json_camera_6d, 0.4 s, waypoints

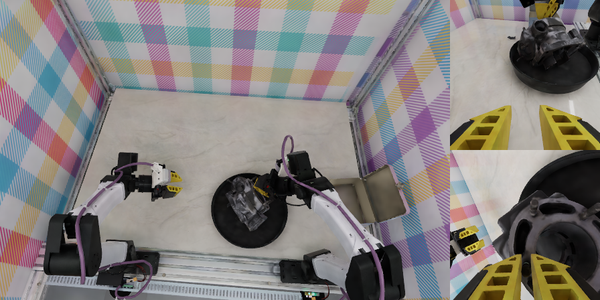R 109 124 910, -71 12 70, 59 64 49, 8. L -158 118 924, 92 7 38, 13 87 -48, 26. Camera 1000, 1 -48 -88
{"right": {"position": [0.109, 0.124, 0.910], "rotation": [0.387, -0.762, 0.520, 0.594, 0.637, 0.492], "gripper": 0.008}, "left": {"position": [-0.158, 0.118, 0.924], "rotation": [0.363, -0.494, -0.790, 0.131, 0.866, -0.482], "gripper": 0.026}}

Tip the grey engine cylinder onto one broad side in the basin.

{"right": {"position": [0.130, 0.137, 0.927], "rotation": [0.229, -0.561, 0.795, 0.384, 0.803, 0.456], "gripper": 0.000}, "left": {"position": [-0.157, 0.118, 0.924], "rotation": [0.363, -0.498, -0.788, 0.125, 0.864, -0.488], "gripper": 0.027}}
